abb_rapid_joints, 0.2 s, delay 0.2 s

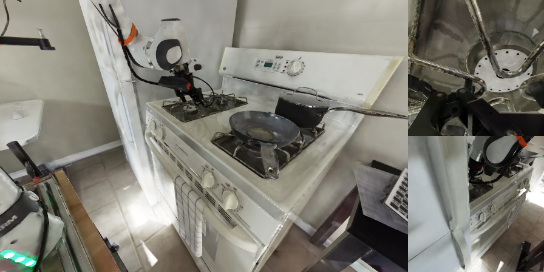R joints 8 17 0 -122 1 158 -4, 649 98 23, 32 6 -95, -19 98 0, 71. Camera 139 -407 284, 66 53 -53, 65 -76 4
MoveAbsJ [8.1,16.5,0.4,-122.1,1.0,158.3,-3.7], vmax, fine, tool0;
g_MoveTo 71.0;

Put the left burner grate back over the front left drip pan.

MoveAbsJ [8.1,16.7,0.4,-121.6,0.9,158.0,-3.6], vmax, fine, tool0;
g_MoveTo 32.8;
